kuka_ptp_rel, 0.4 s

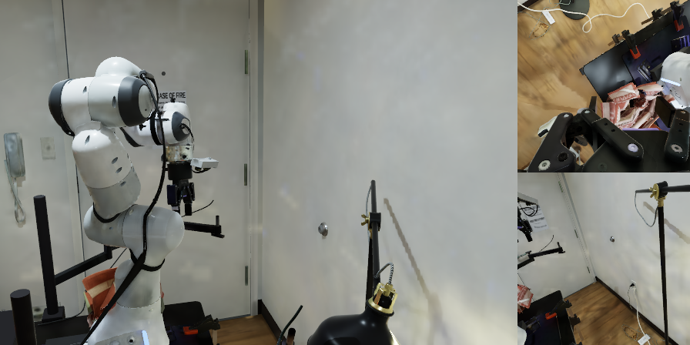R joints 59 -30 6 -150 -4 106 -85, 154 269 306, -1 -27 -96, -53 -82 23, 80. Camera -24 -1216 850, 26 93 -26, 96 -27 0

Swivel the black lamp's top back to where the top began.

PTP_REL {A1 -2.67, A2 -0.57, A3 -3.45, A4 2.59, A5 -3.08, A6 -2.66, A7 -4.71}
GRIP(79.6)
